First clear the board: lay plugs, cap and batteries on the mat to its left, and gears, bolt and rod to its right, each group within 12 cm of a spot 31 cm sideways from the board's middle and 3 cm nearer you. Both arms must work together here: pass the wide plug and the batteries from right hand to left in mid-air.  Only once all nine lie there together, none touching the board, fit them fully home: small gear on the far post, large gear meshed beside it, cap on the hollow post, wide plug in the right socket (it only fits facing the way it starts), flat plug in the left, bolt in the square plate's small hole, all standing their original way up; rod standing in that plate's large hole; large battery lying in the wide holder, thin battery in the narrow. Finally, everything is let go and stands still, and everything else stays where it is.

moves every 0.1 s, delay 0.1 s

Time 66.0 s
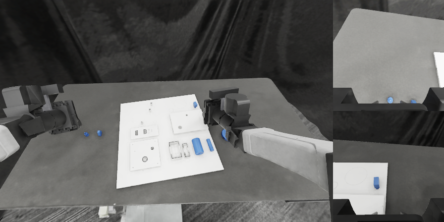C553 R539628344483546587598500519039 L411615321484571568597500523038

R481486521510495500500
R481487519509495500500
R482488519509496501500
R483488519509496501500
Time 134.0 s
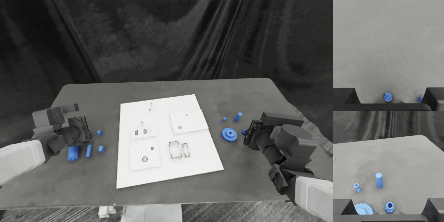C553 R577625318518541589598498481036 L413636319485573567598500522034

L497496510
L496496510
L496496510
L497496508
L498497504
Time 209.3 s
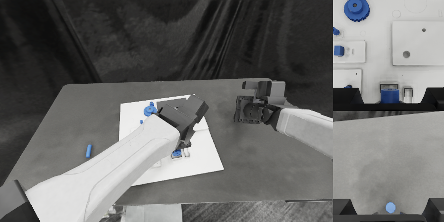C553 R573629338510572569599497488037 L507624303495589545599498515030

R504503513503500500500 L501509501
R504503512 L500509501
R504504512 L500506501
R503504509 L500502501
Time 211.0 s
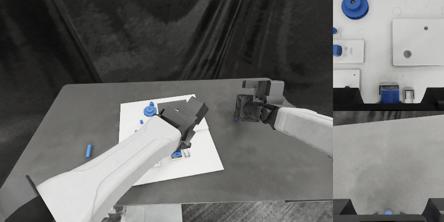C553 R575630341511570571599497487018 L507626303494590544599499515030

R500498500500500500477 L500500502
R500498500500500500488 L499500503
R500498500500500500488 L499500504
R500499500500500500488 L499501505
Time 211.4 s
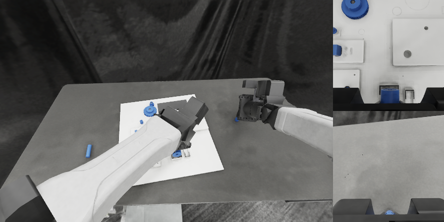C553 R575629341511570571599497487013 L507626303494590544599499515030

L499501505501500500490
L500501505503500500490
L500502505505500500490
L500503503506500500490
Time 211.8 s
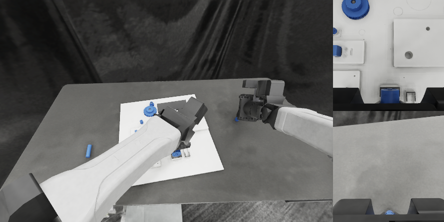C553 R575629341511570571599497487013 L506628304493589544599500516030

L501500503507500500490
L500496504509500501490
L500497504509500501490
L499498504508500501490
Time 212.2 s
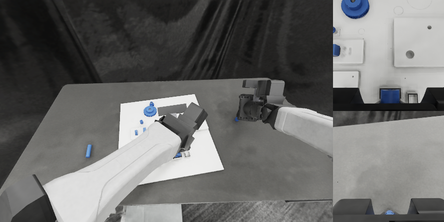C553 R575629341511570571599497487013 L506630304492587549599500516029

L499499504507500500490
L500500503506500500490
L501500503504500499490
L501500503
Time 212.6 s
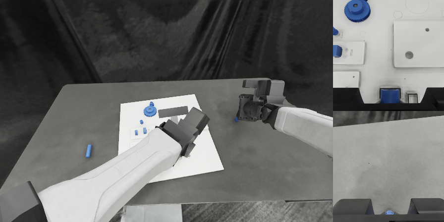C553 R575629341511570571599497487013 L506630304491584554599500516029

L501500502
L501500502
L501500502
L501500502
L501500502
L501500502
L501500503
L501500502
L501500502
L501500502
L501500502
R500498499 L501496502502500499520
R500495499 L501492502502500499520
R499486499 L500482502502500499519
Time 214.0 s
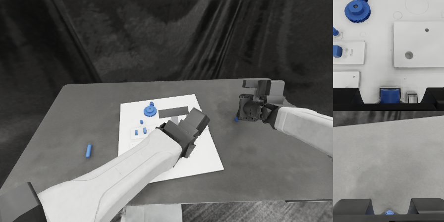C553 R575629341511570571599497487013 L507630304491584554599500516048

R499477499 L499471501
R494466496500499500490 L497456501
R489457493501497500490 L495440502
R475454486501494500490 L484438501
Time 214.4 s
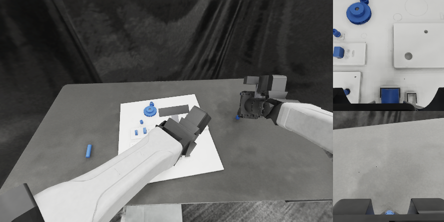C553 R575624341511571570599497487013 L507625304491584554599501516049

R463454482502490500490 L471441497
R453465479501488500490 L458454493
R447478478500485500490 L454466492
R448490475499485500490 L455481489498504501500
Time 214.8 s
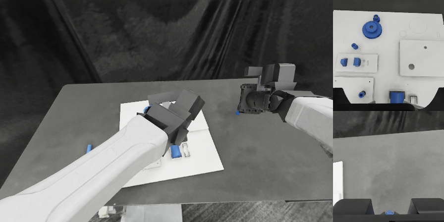C553 R563611338504568573600497497013 L494613305488582555598501521049

R451500471498486500490 L459491490498505500500
R452504469497486500490 L463494492500506498500
R452502471498486500490 L464492494502506496500
R463499478499489500490 L478485499504506495500
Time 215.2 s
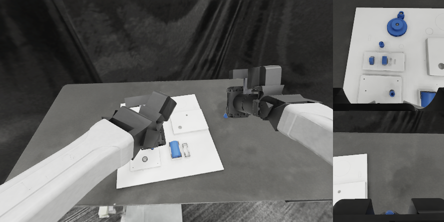C553 R551612332497569572600497507013 L480617301484585551598505521049

R464497478500489500490 L480483503505506495500
R463498477500488500490 L478485504505507495500
R457499473500487500490 L469490499504507495500
R464499477500489500490 L477489499504506495500
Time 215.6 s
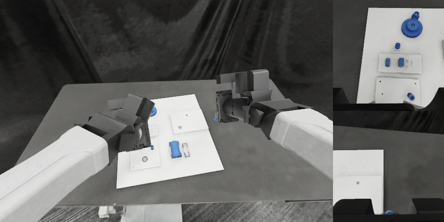C553 R539611326489569571598497519013 L467618301485585551598505522049

R464498478500489501490 L476488501505506496500
R464499477500489501490 L476488503505507496500
R458500474500487500490 L471491501505507496500
R464500476500489501490 L478489502504507496500
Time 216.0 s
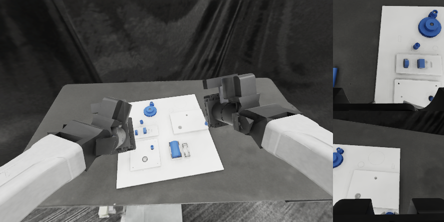C553 R528611321481569570596497529013 L455620300485585551597504522049

R464499477500489501490 L476489502505506496500
R465499477501490501490 L476489503505508496500
R460499474501488501490 L470491500505508497500
R466500477501490501490 L478489502505507497500
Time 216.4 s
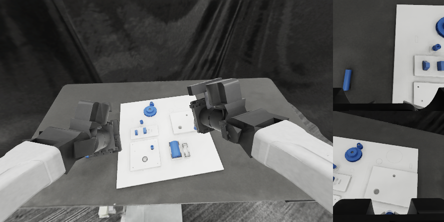C553 R519611317475570567593497537013 L446622299486585550597503522049

R466498478501490501490 L477490502506507498500
R465498479501490501490 L476491503506508497500
R460497476501489501490 L471494502506508497500
R467497480501491501490 L478491503506507498500
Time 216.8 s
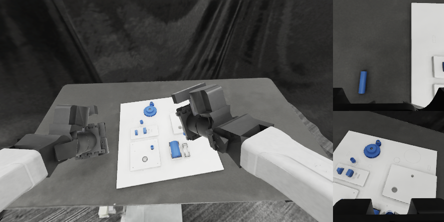C553 R508611311468570564588497547013 L435624298486585550597503522049

R467498481501492501490 L482491504506507498500
R466498482502492501490 L487491505506508498500
R460498480502490501490 L484494505506508498500
R466498484501492501490 L487493504506506499500
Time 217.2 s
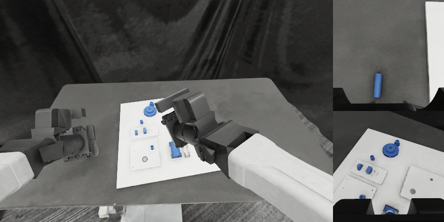C553 R497611304461570560582497557013 L427626298487585551598502522049

R466500486501492502490 L491495504505506499500
R464502487501492502490 L497496505505507499500
R459506484501491501490 L498497506505507498500
R455512483501490501490 L500497505504506498500
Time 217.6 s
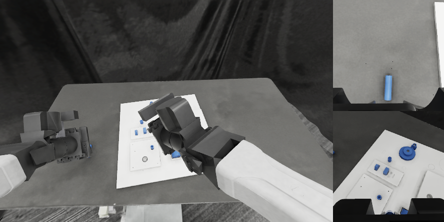C553 R488611299455569556577497564013 L423627297487584552598502521049

R458513486501491502490 L501495505504505498500
R465512492502494502490 L504495504503505498500
R473511497503496503490 L505495503503505498500
R476510499504497504490 L505495503502505499500
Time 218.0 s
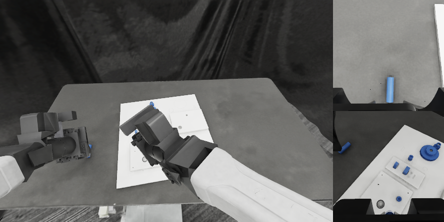C553 R479616294452572551571497571013 L422627298487583554598502521049

R480509500504498504490 L505495502502505499500
R483511499503498503490 L504495503502504499500
R488512498 L503495502502503499500
R491515497 L502495502
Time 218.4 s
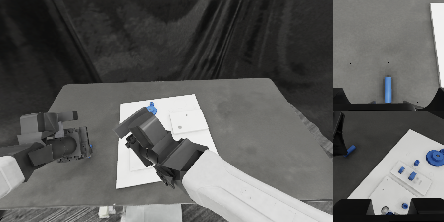C553 R476616294449569552569497572013 L423627298490583554599500517049

R493517497 L500496501
R494519496 L499496501
R495522495 L499496501
R495521495 L499496501
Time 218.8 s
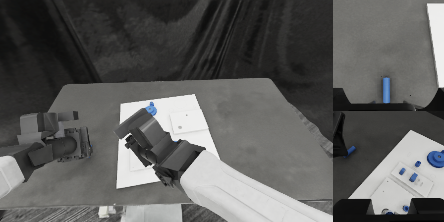C553 R475618295449568552569497572013 L423627298491583555599500516049

R495517495 L499497501
R495513495 L499498500
R495511495
R495511495
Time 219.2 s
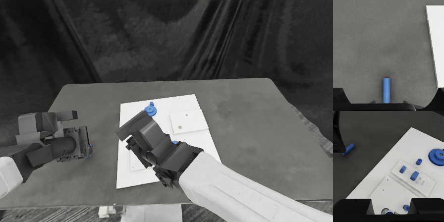C553 R475620295449568552569497572013 L423626298491583556599500516049

R495511495
R496509495
R498506498
hold
